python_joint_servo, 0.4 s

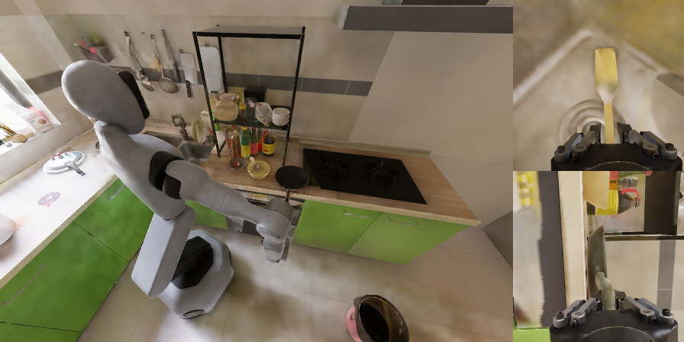R joints -6 10 -104 84 -7 2 79, 389 -481 38, 97 25 4, -5 0 100, 16. L joints 171 30 -36 -37 -118 -26 46, 359 694 -167, 39 -19 -90, -48 -88 -2, 24. Camera -219 -652 861, 61 38 -69, 52 -85 0
right.servo_j([-0.107, 0.168, -1.821, 1.467, -0.127, 0.033, 1.383])
right.gripper.move(0.016)
left.servo_j([2.993, 0.519, -0.629, -0.639, -2.066, -0.447, 0.805])
left.gripper.move(0.024)

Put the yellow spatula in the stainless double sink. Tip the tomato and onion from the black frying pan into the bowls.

right.servo_j([-0.110, 0.168, -1.820, 1.469, -0.122, 0.033, 1.387])
right.gripper.move(0.055)
left.servo_j([2.993, 0.520, -0.629, -0.641, -2.067, -0.447, 0.804])
left.gripper.move(0.050)
